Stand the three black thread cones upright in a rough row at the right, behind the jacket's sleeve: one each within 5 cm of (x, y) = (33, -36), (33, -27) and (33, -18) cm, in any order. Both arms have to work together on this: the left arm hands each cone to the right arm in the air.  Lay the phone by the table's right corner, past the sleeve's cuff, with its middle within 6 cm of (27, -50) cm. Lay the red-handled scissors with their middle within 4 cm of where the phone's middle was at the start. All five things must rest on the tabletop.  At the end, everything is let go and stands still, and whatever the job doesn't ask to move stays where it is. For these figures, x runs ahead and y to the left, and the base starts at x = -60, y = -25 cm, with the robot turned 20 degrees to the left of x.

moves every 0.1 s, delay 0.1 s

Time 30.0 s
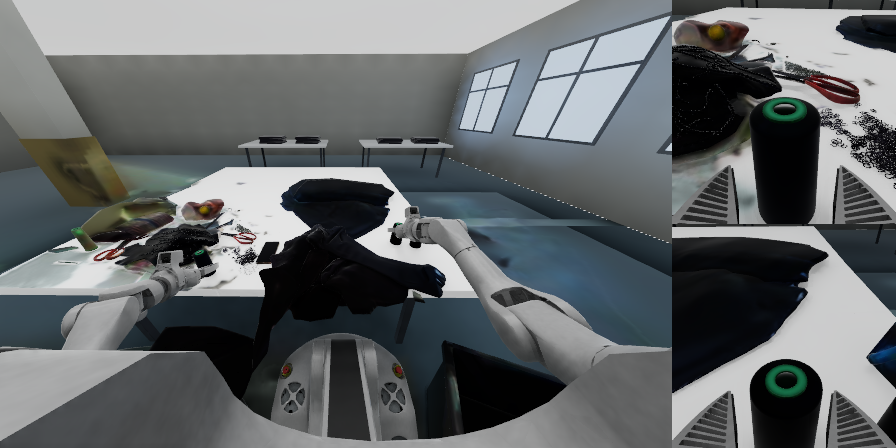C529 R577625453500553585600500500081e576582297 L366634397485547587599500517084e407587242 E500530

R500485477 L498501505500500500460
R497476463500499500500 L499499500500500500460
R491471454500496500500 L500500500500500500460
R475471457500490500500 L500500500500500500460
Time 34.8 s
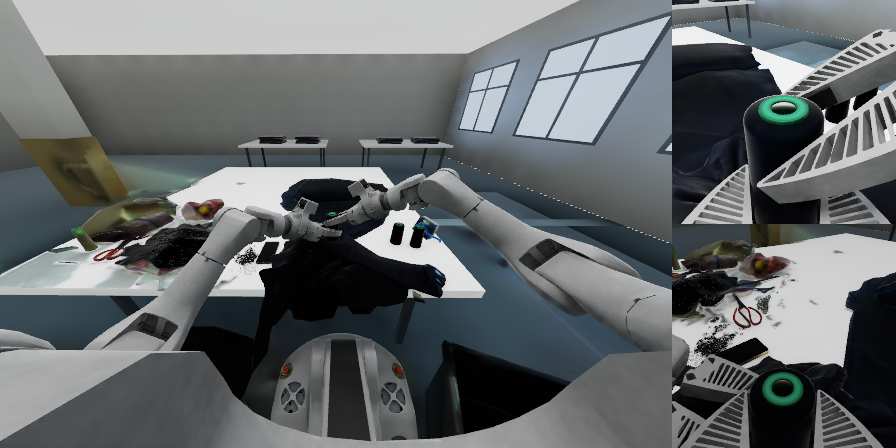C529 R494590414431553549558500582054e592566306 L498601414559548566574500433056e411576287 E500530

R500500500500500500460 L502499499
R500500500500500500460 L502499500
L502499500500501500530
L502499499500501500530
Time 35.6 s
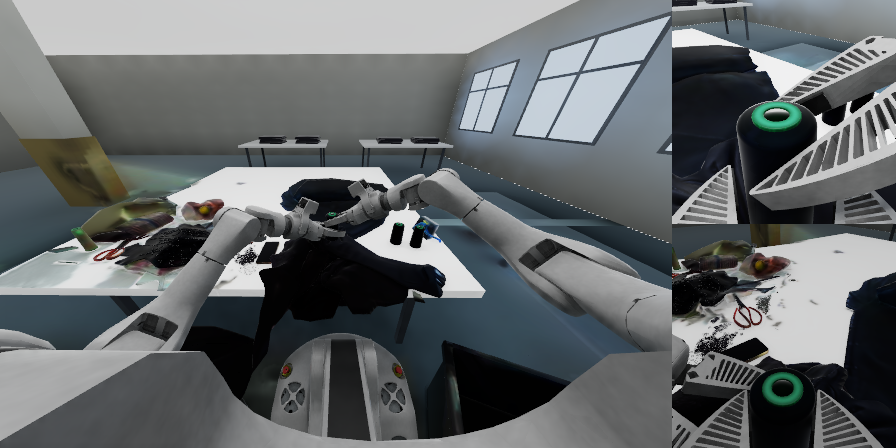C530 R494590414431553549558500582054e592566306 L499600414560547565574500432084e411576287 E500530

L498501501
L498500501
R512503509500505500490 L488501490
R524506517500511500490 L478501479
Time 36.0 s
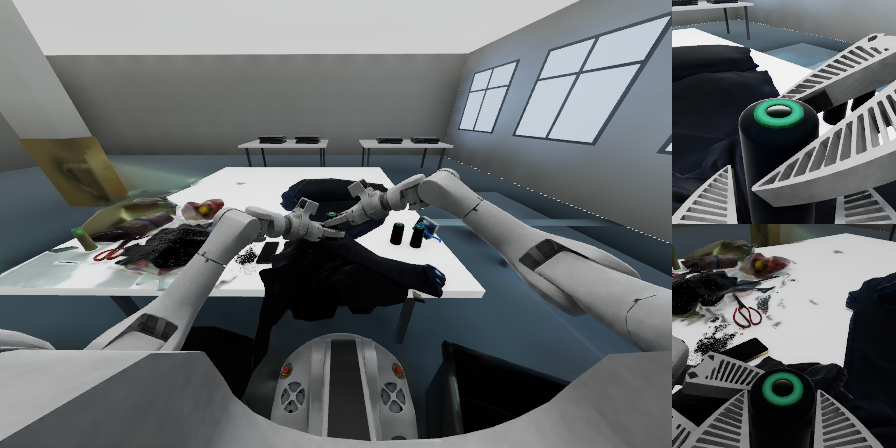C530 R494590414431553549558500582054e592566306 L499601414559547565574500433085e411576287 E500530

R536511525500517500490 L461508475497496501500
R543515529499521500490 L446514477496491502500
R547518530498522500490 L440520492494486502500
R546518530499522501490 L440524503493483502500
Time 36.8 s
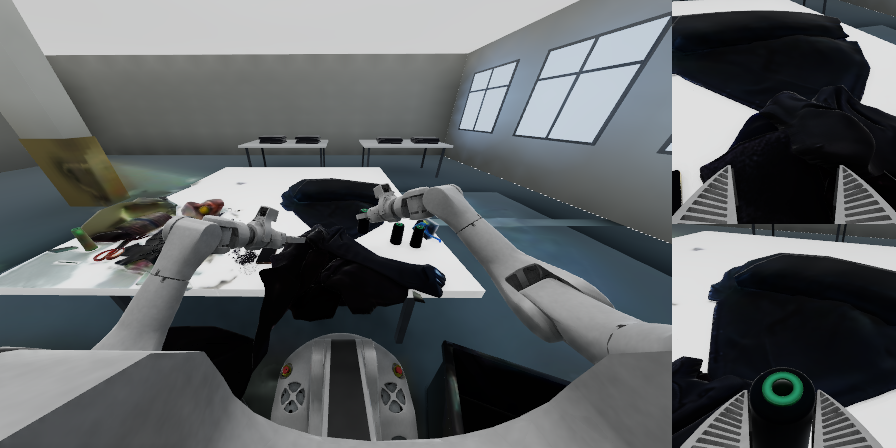C529 R533599441472553580594499533054e582576302 L454609412530556577594498465085e407581273 E500530

R545520534500523501490 L440520517493481502500
R542523533501521501490 L443523519493481502500
R526534522500513501490 L451531524491483502500
R510541512500506501490e483505497 L460539527489486501500
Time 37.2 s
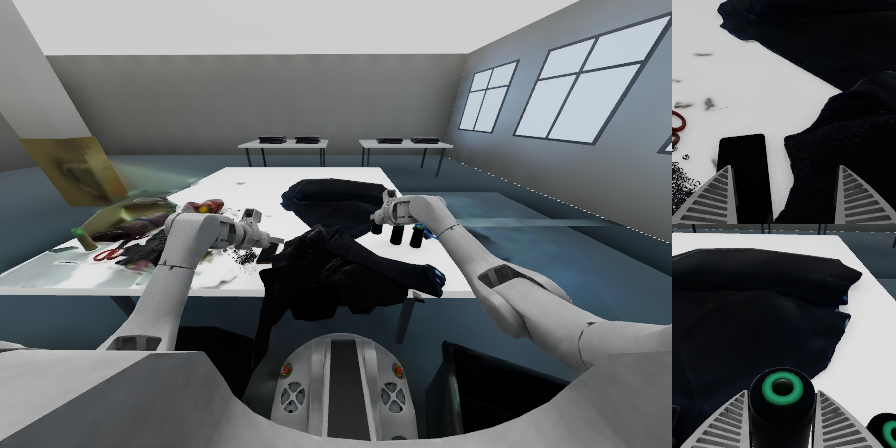C529 R552609454498553584600500503054e572577303 L429619419507565576600499491085e411581279 E500530

R501536504e488507494 L475533524490490500500e507481536
R497529499 L485524521493493500500
R499516500 L494510513497497500500
R498510500 L498501506
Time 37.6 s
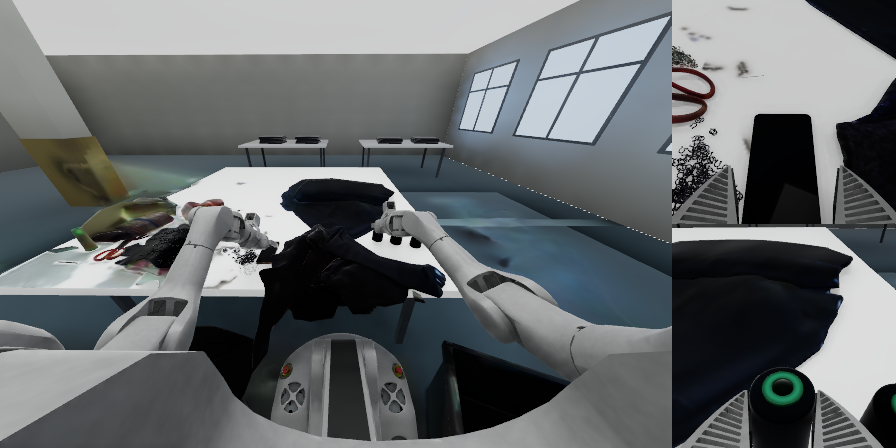C529 R554621456500554584600500499054e568578302 L419632427497574567600499505085e414576291 E500530

R497506501 L499499502
R498505501
R498503500 Le495496501
R498502499 Le495496501
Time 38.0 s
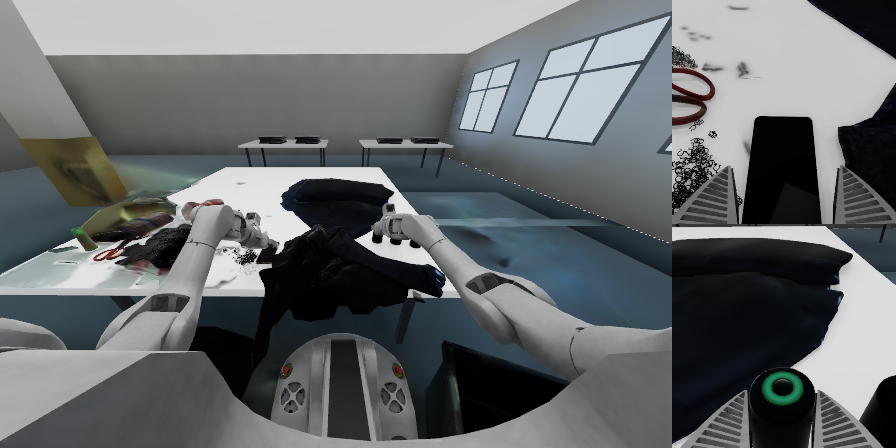C529 R554623456500553585600501499054e567579302 L419632428497574567600500505085e414575292 E500530

R497502499 L498499500
R497502499
R498502499
R498502499
R498502499
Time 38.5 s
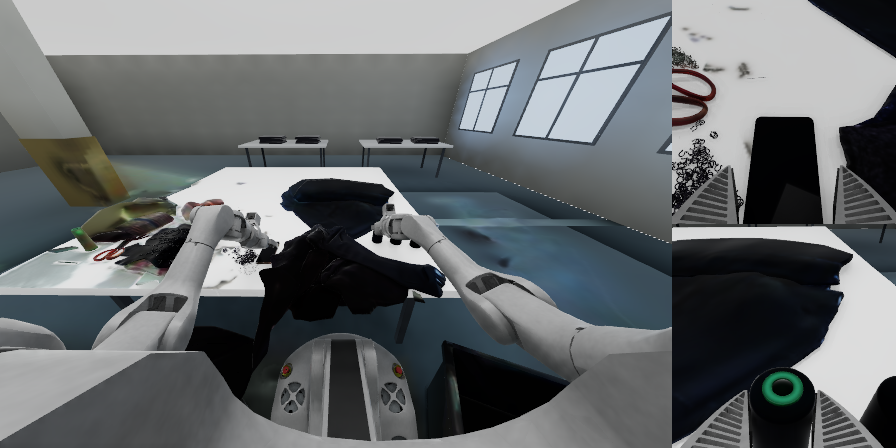C529 R554623456500553585600501499054e567579302 L419632428497574567600500505085e413574292 E500530

R499502499
R499502499
hold
hold
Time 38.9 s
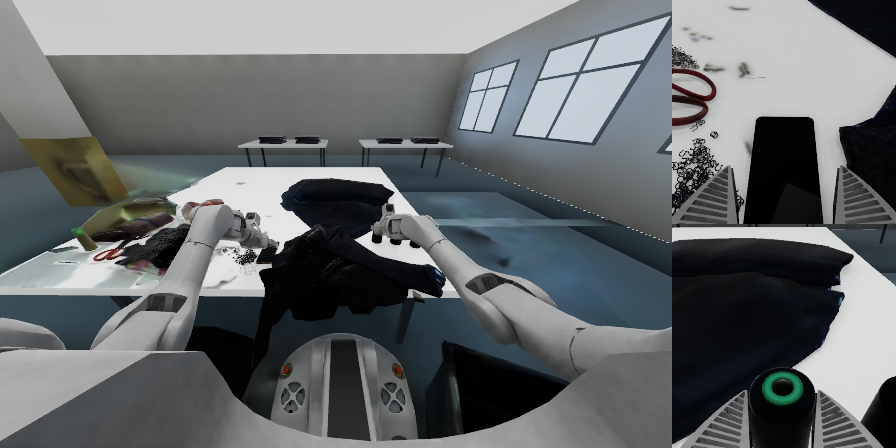C529 R554623456500553585600500500054e567579302 L419632428497574567600500505085e413574293 E500530

hold
R500502500500500500529 L499506510499501500500
R500502500500500500529 L499512520
R500502499500500500526 L495513520
R500499501500500500506 L495514514501500501500
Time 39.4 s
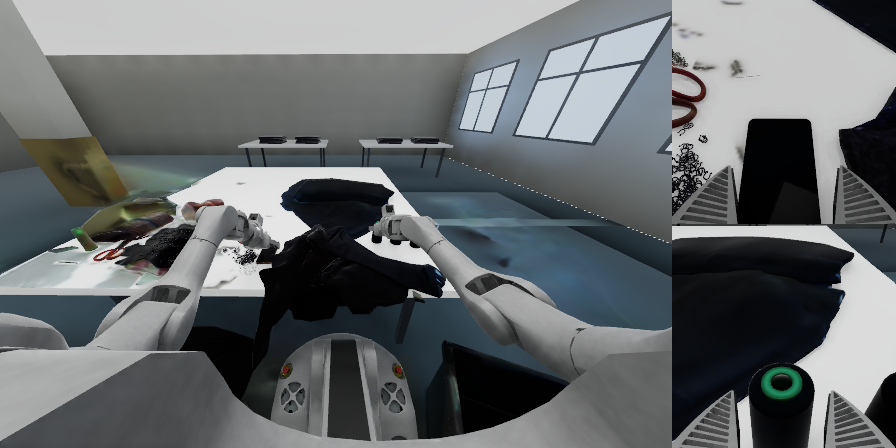C529 R554624456500553585600500500078e568579301 L420636432498575566600499504085e413571295 E500530

R500489488 L496512507
R500481475 L497508502e496495501
R499474459501496498511 L497505501500500500460e496496501
R495471449502492496511 L495503500500500500460
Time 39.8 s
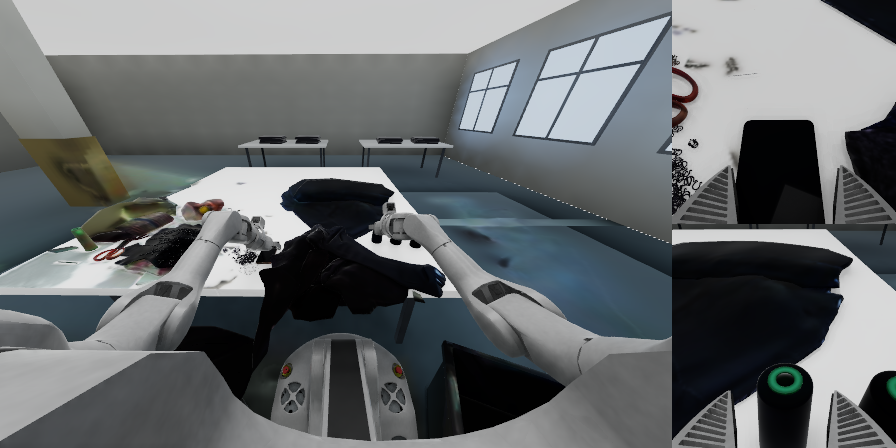C529 R552618449499553585600500501084e571582297 L420640434498574567600500503078e413569297 E500530

R492476460504485493506 L497502499499500500460
R488485476505480490500 L497502499499500500460
R489489484506479488500 L498502499499500501460
R490485489507479488500 L498502499
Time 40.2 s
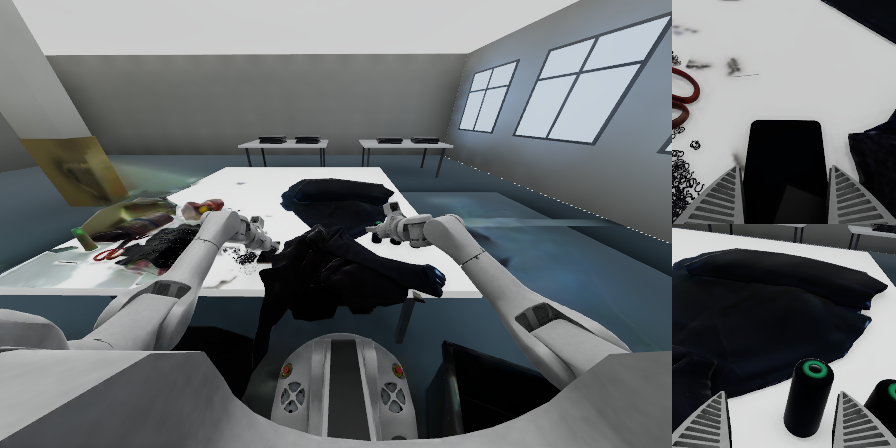C529 R546610435484548586597490524091e586585288 L419640435498574567600499503072e412569297 E500530

R489484489507478488500 L497487497501500500490
R490481491508479489500 L496471496
R490480492508479489500e531481496 L497450497503500501490
R488480491508478489500 L499437496505501501490
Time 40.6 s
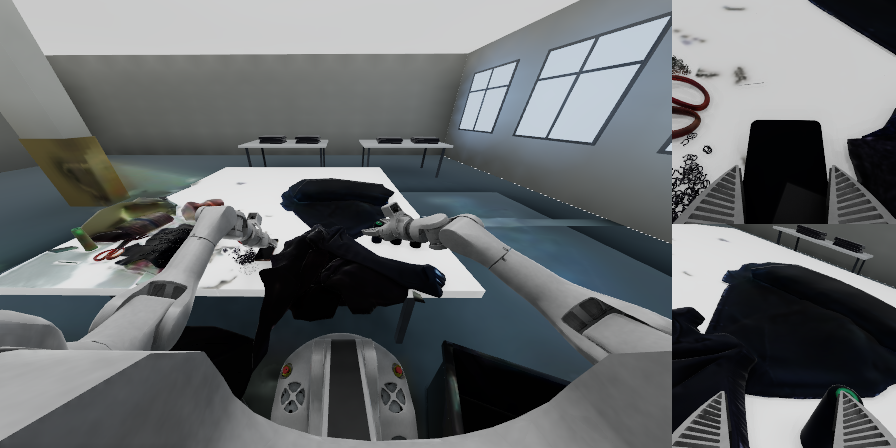C530 R539605430464545582581472551091e601579285 L418633433498574567600500503072e410568296 E500530

R486480491508478489500 L513436496508509503490e480490490
R488481492508479489500 L525445493508515506490e472484486
R488480493508479489500 L530465493508519509490
R487480493508479490500 L537480495508521509490
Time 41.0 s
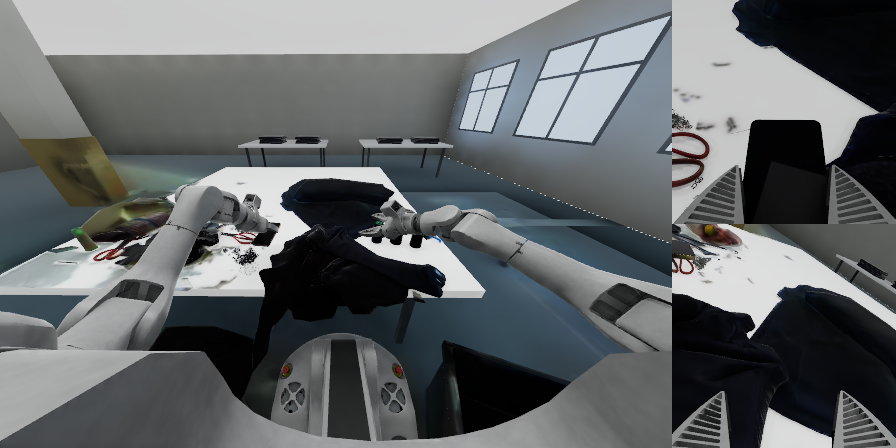C530 R531600424446544571556456570091e609571285 L426610431505567574599506488072e403565292 E500530

R487479493508479490500 L541489495508522509490
R486479492508478490500 L539489496508522510490
R486478493508478490500 L539489496508522510490
R484478494508479490500 L539487498509522509490
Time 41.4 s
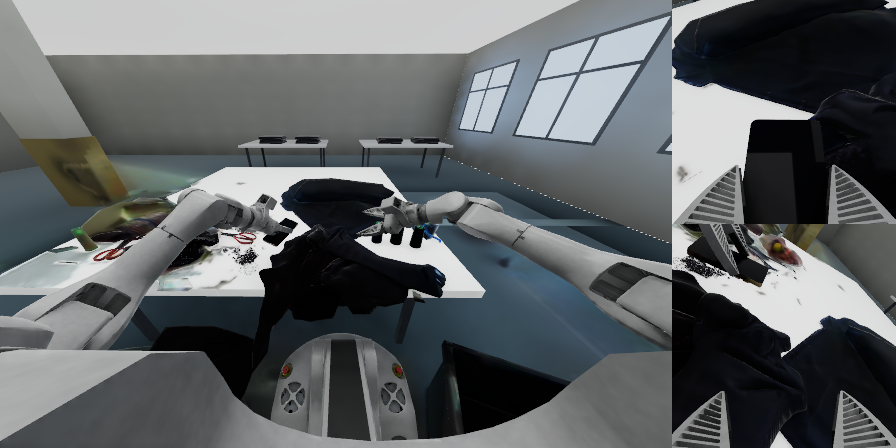C530 R526596420434547558529445578091e611566290 L442607429520562576591518462072e396559288 E500530

R486481495506483492500 L541485499509522509490
R489483497505487495500 L542485498509522509490
R494489500503493497500 L543483498509522509490
R498494502 L544484498509522509490
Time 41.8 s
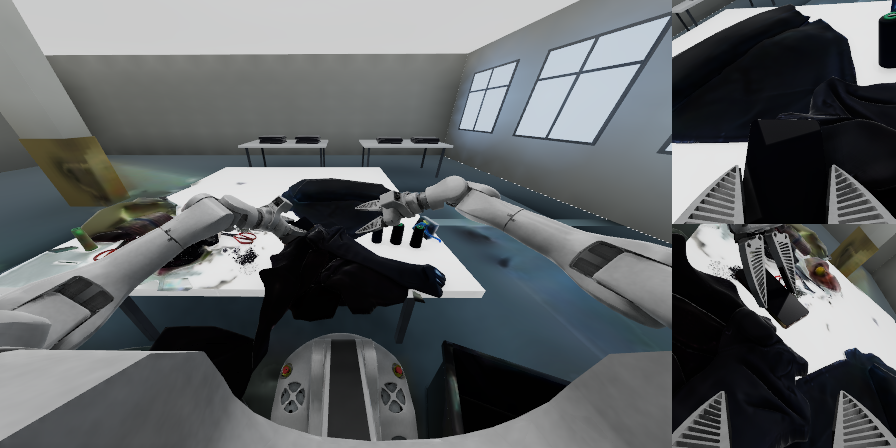C529 R520590416426551544502437577091e608561298 L462605426538557573568536436072e393551289 E500530

R499497502 L544484499509523509490
R500499501 L544484499509523508490
L544483500509522508490
L546484499509522508490
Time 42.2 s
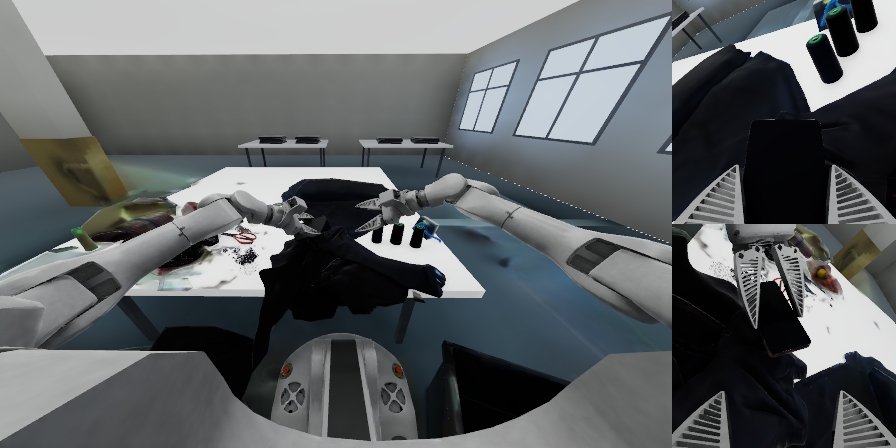C529 R520589417426552543500436577091e607561299 L480602424553556564539550423072e395547295 E500530

L546483498509523508490
L546484498509523508490
L537485499507518506490
L530487500505513505490
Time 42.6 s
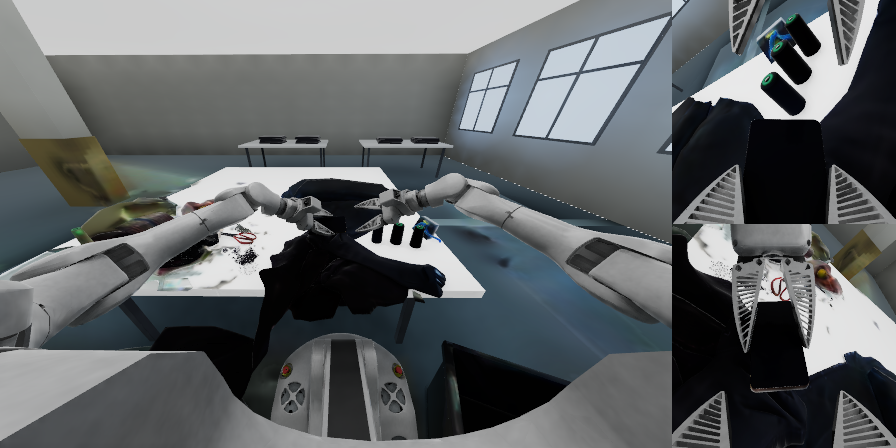C529 R520589417426552543500436577091e607561299 L497599422564557551508561421072e400544303 E500530

L516491501503507503490
L507493501502503500490
L501498501
hold
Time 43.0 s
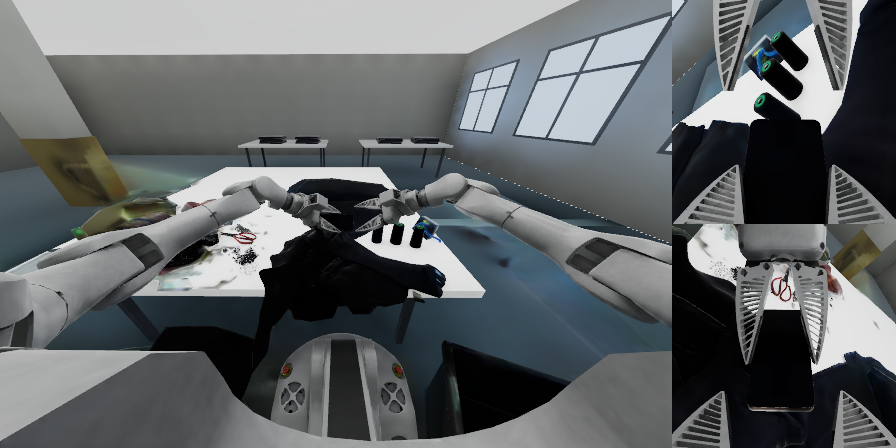C529 R520589417426552543500436577091e607561299 L502597422567557547499564423072e403542307 E500530

hold
L501498501
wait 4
R496500496500499500500 L496499496500499500490 B506500494
R493500493500498500500 L492499492500497500490 B510501489
R491500490500497500500 L490502488499497500490 B514502484
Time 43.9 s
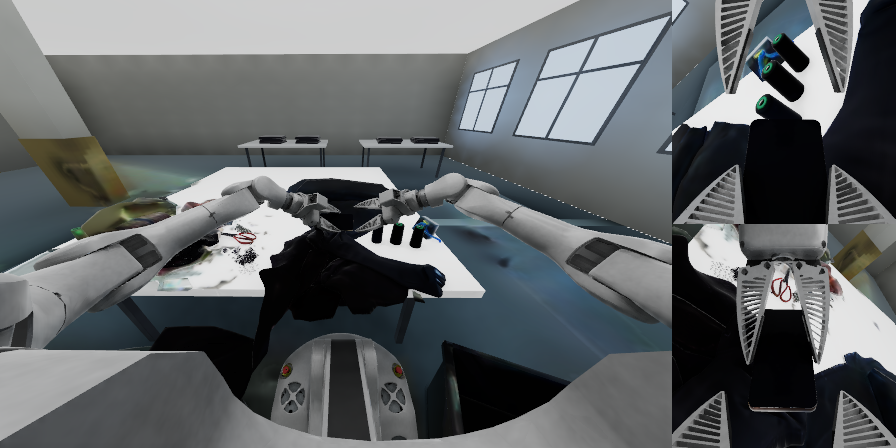C530 R519589416426551543500436577091e607561299 L502595422567557548500565424072e402542307 E500530

R491501489500497500500 L491504487499497500490 B517502481
R491502489500497500500 L491503487499497500490 B518503481
R491502488500497501500 L491503486499497500490 B519504480
R492502488499497501500 L490503487499497500490 B519504480
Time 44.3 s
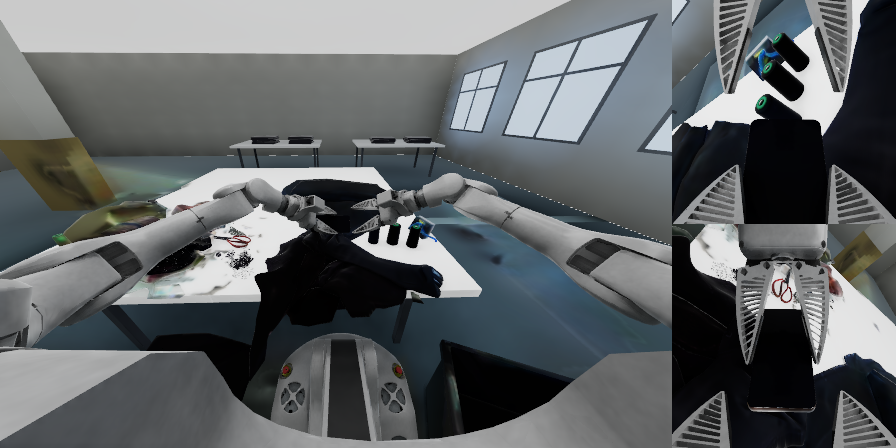C530 R520590417425551541497435576091e610562302 L502596421565557551502565424072e401544306 E500530

R492501489499497500500 L490504487499497500490 B519505480
R491500489500497500500 L491504486499497500490 B519505481
R490499488500497501500 L491504486499497500490 B519505481
R491500488500497501500 L491504486498497500490 B519505481
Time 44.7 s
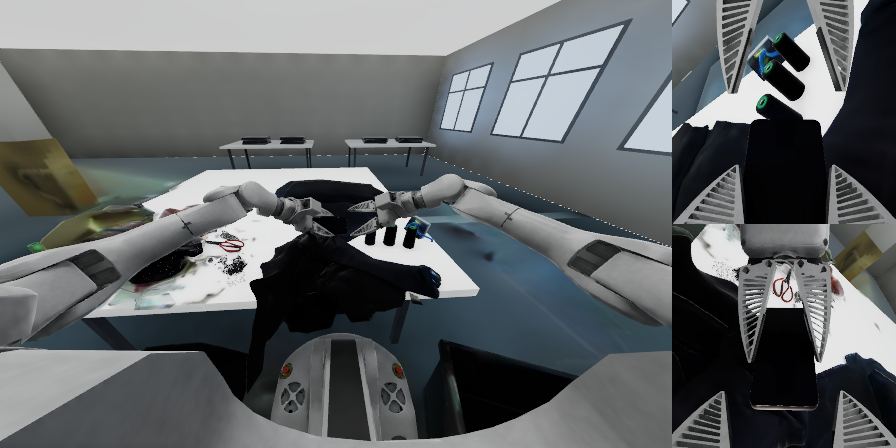C530 R513590408423552538494435576091e606562296 L495596412563557553505565424072e392543297 E500530

R491500488499497501500 L491504486498497500490 B519504481
R491500488499497500500 L492504486499497500490 B519504480
R491500488500497500500 L492504486499497500490 B519504480
R492500489500497501500 L492504485499497499490 B519505481
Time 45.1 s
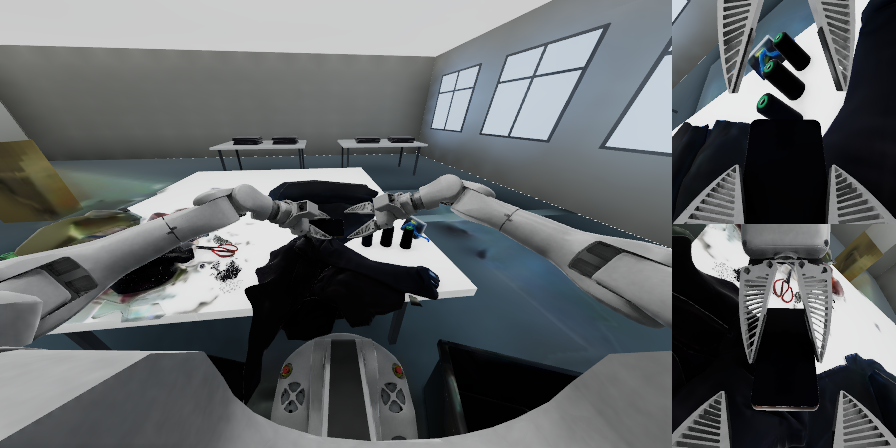C530 R511593400421552534491435576091e608566293 L493600404560557556508565425072e391546287 E500530

R493501488499497501500 L492504485499497500490 B518505481
R492501487499497501500 L492506484498497500490 B518505481
R491501487499497500500 L492504485498497500490 B518505481
R492501487499497500500 L492505485499497500490 B519505480
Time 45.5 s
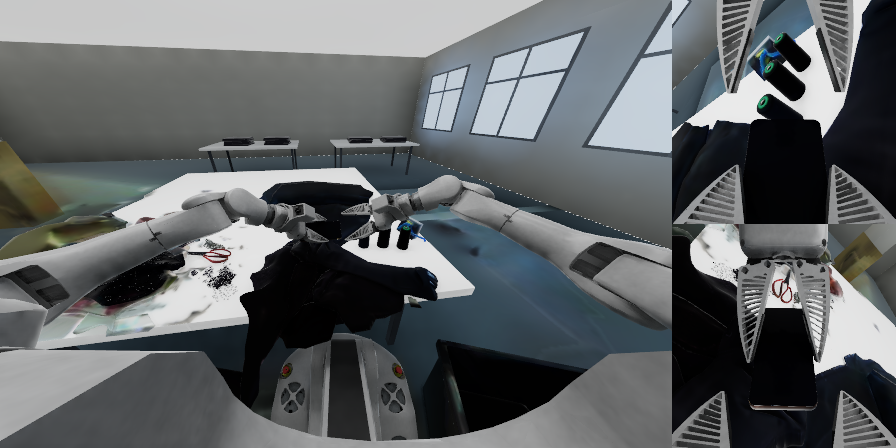C530 R508591402420551531488435575091e608563298 L490597405559557558511565425072e387541288 E500530

R492500488500497501500 L492504485499497500490 B519505480
R493500488500497501500 L492505485498497500490 B519505480
R492500487 L492505485498497500490 B519505480
R492500487499497500500 L493505485499497500490 B519505481
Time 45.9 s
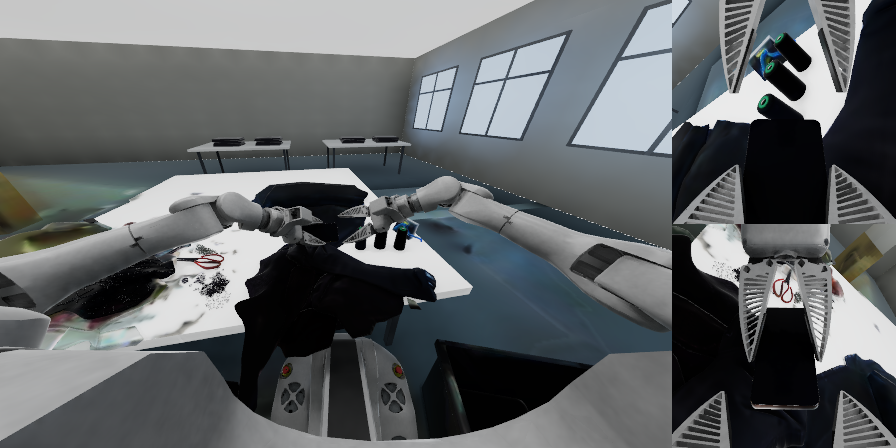C530 R506589400419551528484435574091e609562300 L488595402556556561515565426072e385537285 E500530

R493501488499497500500 L493505484499497500490 B518505481
R493500489499497501500 L493506484498497501490 B518505481
R492498488499497501500 L493506484498497501490 B518505481
R492499486499497501500 L493504484499497500490 B519504480
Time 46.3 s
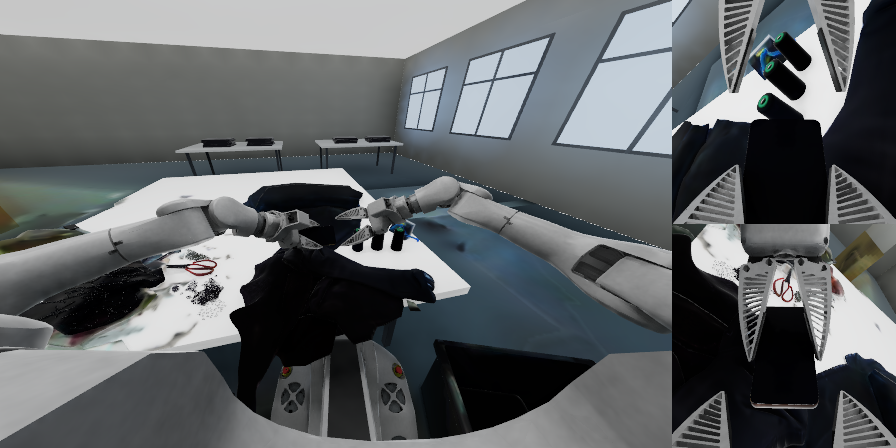C529 R501585395418552525482435574091e607558299 L482591396554557563518565426072e381530279 E500530

R492500486500497501500 L493505484 B519504480
R493501486500497501500 L493507484498497500490 B519504480
R493500487499497500500 L494505484499497500490 B519504481
R493500487499497500500 L493506483499497501490 B519504481
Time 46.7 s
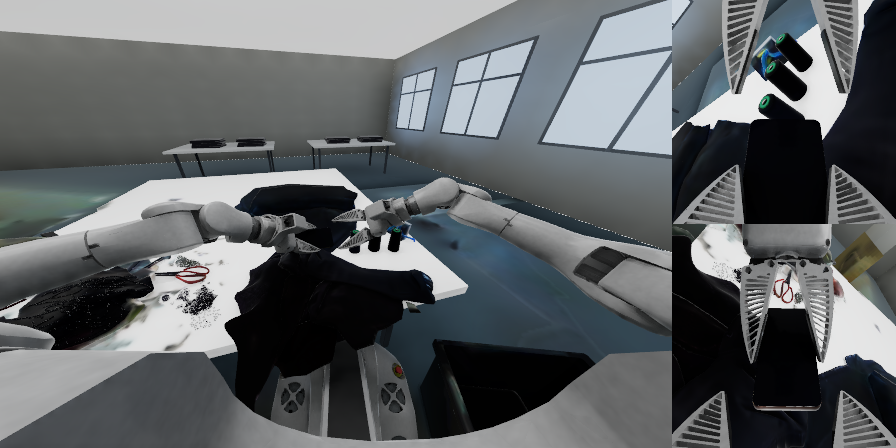C529 R500588390417552521478435573091e609562298 L482594391551556565522565427072e381529275 E500530

R493499487 L493507483498497501490 B519503481
R494499487500497501500 L493506484498497501490 B519503481
R495500488499497501500e498505497 L494505484499497500490 B519503480
R494500488499497501500 L494505483 B519503480
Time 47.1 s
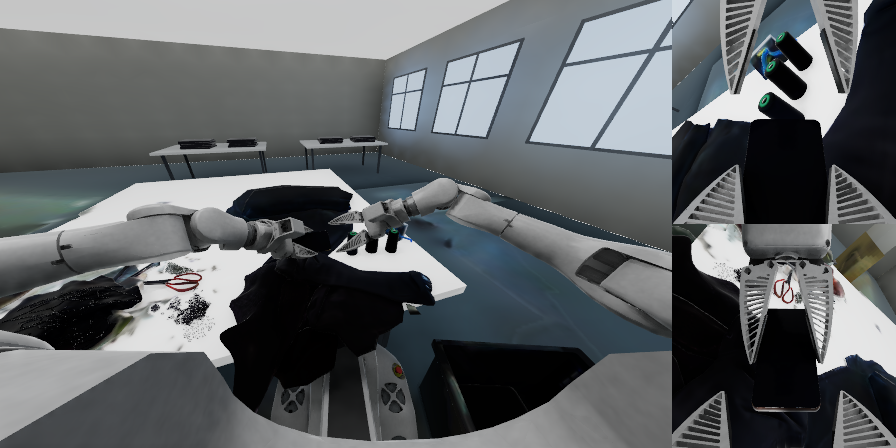C531 R499592380416552518475435572091e611566293 L480597381548556568524566429072e381527266 E500530

R494499489 L495512480497498501490 B519502480
R496498492 L498524479494498500490 B515502486
R499498499 L499516488496499500490 B511501492
R501498502 L499508495 B507500497
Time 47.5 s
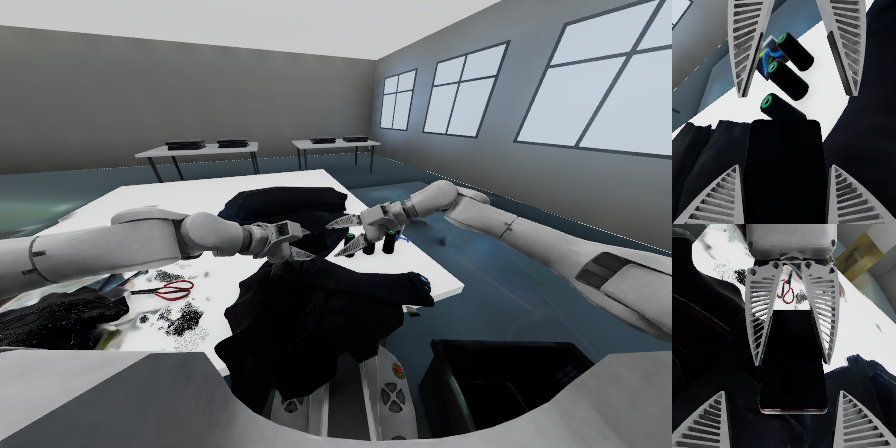C530 R493591374416552516474436572091e605565287 L475596375547556568525565428072e375524260 E500530

R501498502 L500504497
R501497502 L500503498
R501497502 L500503498
L500502498
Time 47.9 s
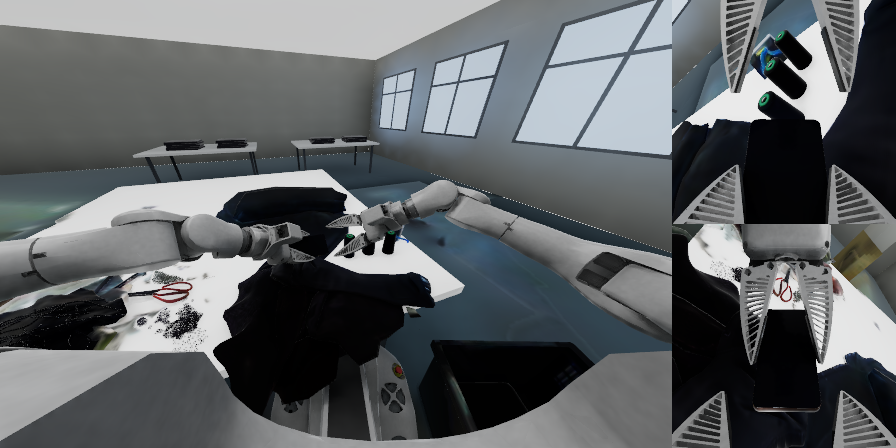C530 R493591374416552516475436572091e605565287 L475597374547557568525565428072e376524260 E500530

hold
hold
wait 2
R491504502500499500500
R483509504
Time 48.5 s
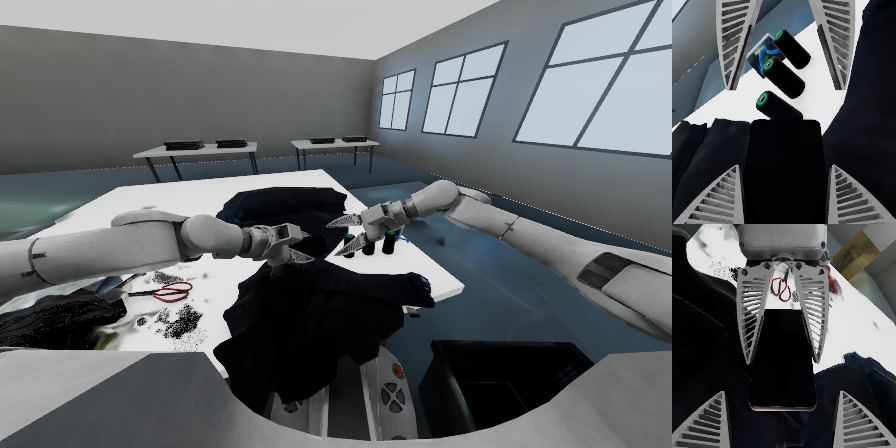C530 R493591374416551517475436572091e605566287 L475597373547557567525564428072e376524260 E500530

R477514506
R476514506 Le498520496
R477512505500499501500 Le498526495
R480511505 L500506498
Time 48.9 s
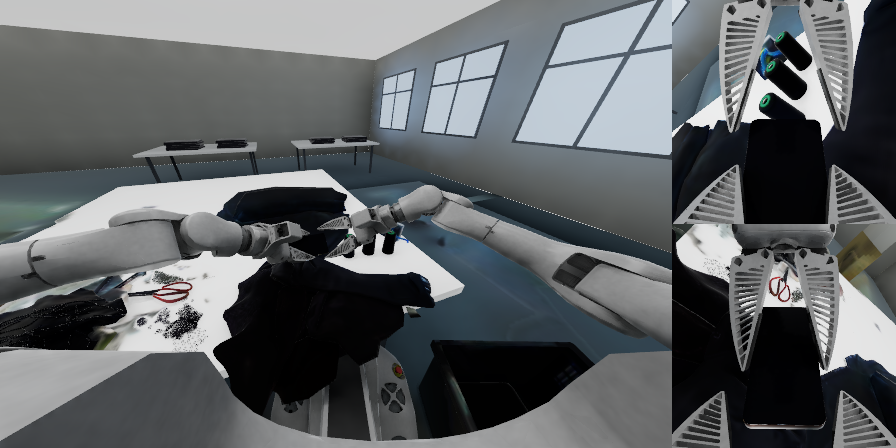C530 R485595376415551516475436572091e600568290 L475597373547557567525565428072e375526259 E500530

R488507502501499500460 L499499502
R494503500501499500460 L499497502e500510498
R497500500501499500460 L502500498
R498500500501499500460 L502501497
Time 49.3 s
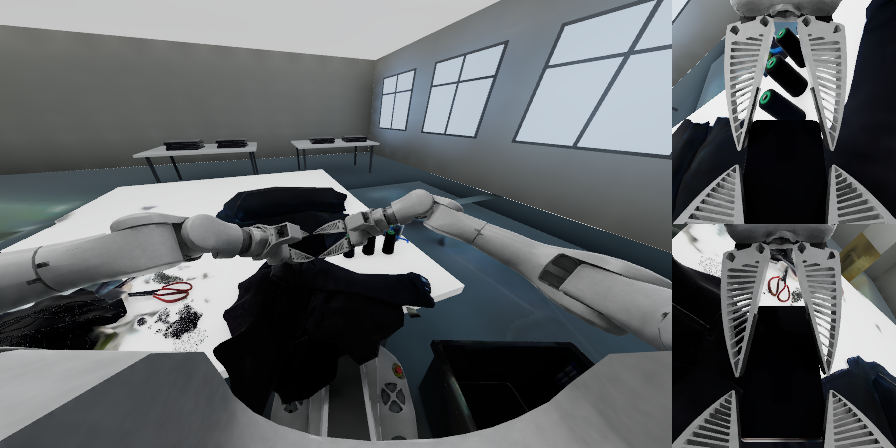C530 R481597377415550516475436572074e597570292 L474597374546557568526565428072e375529259 E500530

R498500500501500500460 L502501497
R498500500 L503501497499501500521
R498500500 L503501497499501500521
R498500499 L502500497499501500520
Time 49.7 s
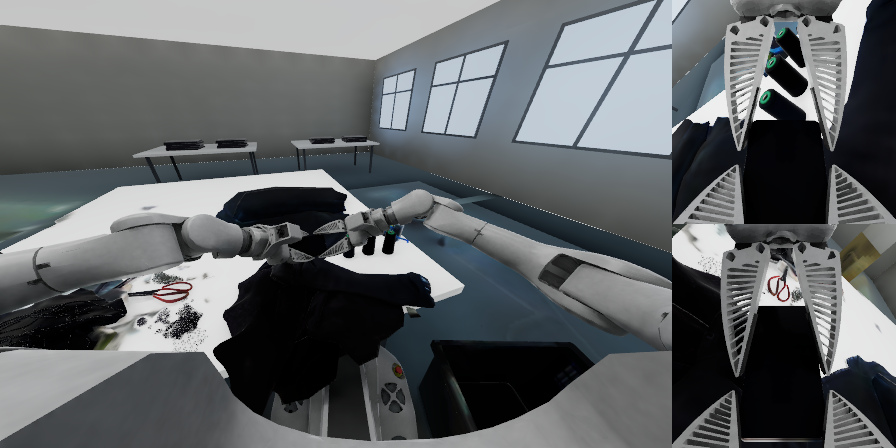C530 R481597377415550516476435572074e597570292 L475597374547557568525565428080e375530259 E500530

R499501498 L499499500500500500505
R499501499 L498501501
R500502499 L498501501
hold
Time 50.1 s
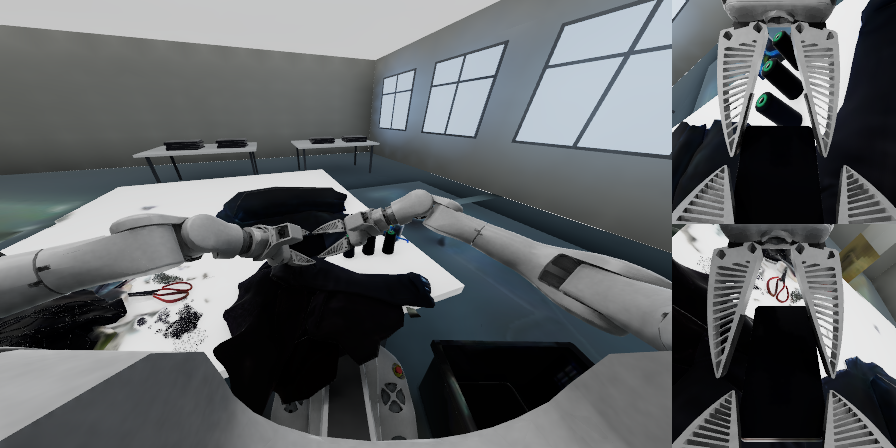C530 R481597377415550516476435572074e597570292 L475597373547557567525564428090e375531258 E500530

R511501500496503501490 L491492491
R522501500492507502490 L483483481500499499500
R538500501487513503490 L470504469496492494500e498542444
R547501500485517503490 L456517470494484490500e502561433
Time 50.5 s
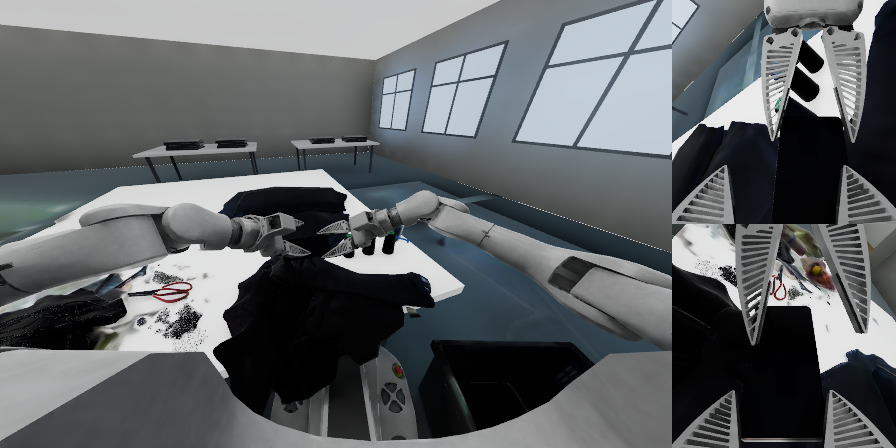C530 R484598377415550517479438576074e599570289 L472588374547554570526568431090e374529253 E500530

R553505500483519503490 L451522484495479485500
R554507499483518503490 L455519497498479485500
R554507499483518503490 L455516503499478486500
R554506498483518504490e524488470 L454513505499478487500
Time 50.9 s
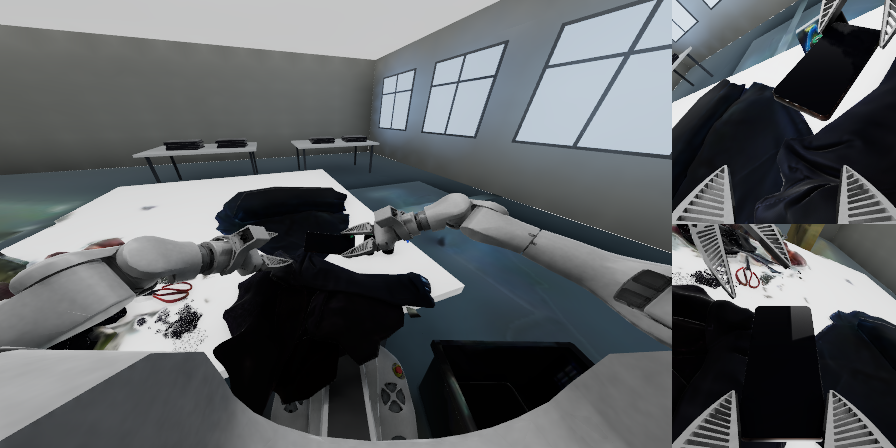C530 R506597377418549528506459591074e612566277 L451595368535550580556557440090e377551229 E500530

R556506499483519503490e522487470 L456514504499478486500
R557510498483519503490 L456515504499478486500
R561511499484519503490 L455514504499478485500
R565510502486520503490 L455513506499478486500
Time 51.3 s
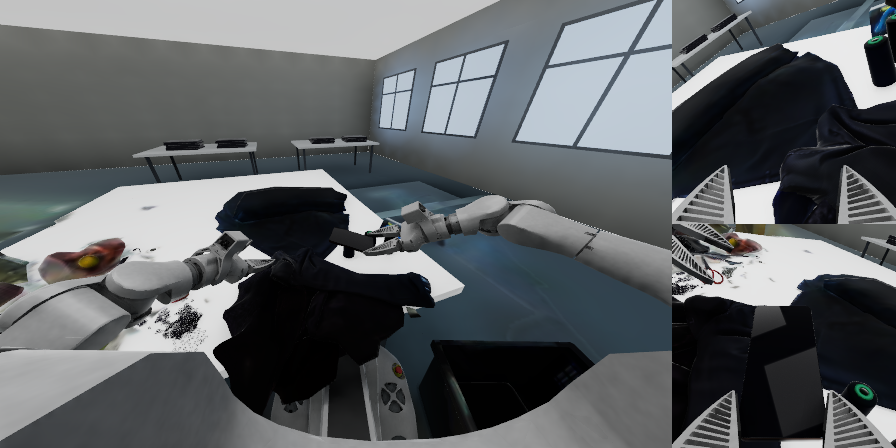C530 R524597377422551536530479593074e620560267 L435599370519546587578546458090e384562221 E500530

R568510505488521502490 L456513506500478486500
R570511506489521501490e511480473 L456512506500478486500
R570510508492520500490e507484475 L456512506500478486500
R567523503491519501490 L458512506500479486500
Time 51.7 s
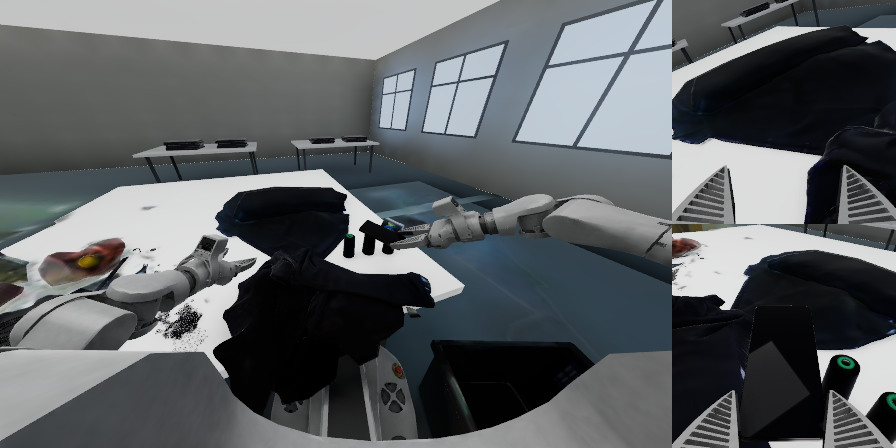C530 R553595382433553552559494581074e628549255 L414605373497545589595528489090e396578218 E500530

R567528502492518500490 L460512505500478486500
R565521507495518500490e495522482 L459511505500477487500
R563527507495519500490e492535486 L463510504501477489460
R562519513497520501490 L465510503501477489460
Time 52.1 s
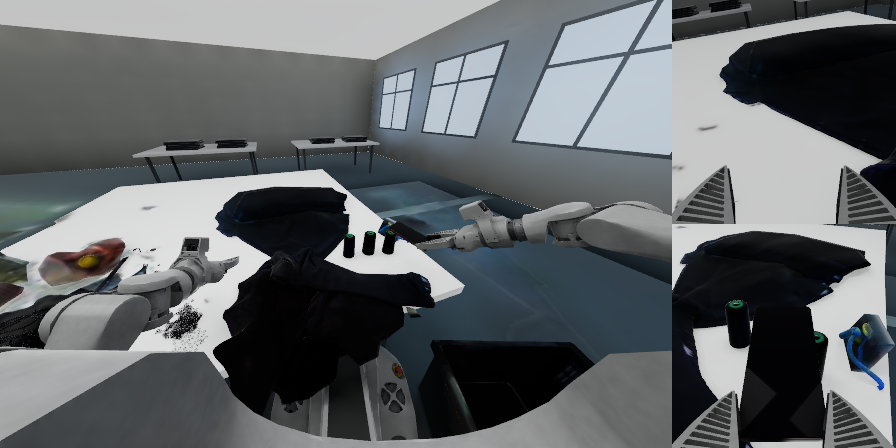C530 R580602385449558564577499563074e628549248 L396610374477548585597511520081e411591225 E500530

R550527516498517500490 L466511501500477490474
R540544515496515498490e488529507 L466510501500476491500
R518550515496511498490e483536514 L469509500500476492500
R503547518497508499490 L472509499499477493500e534507543
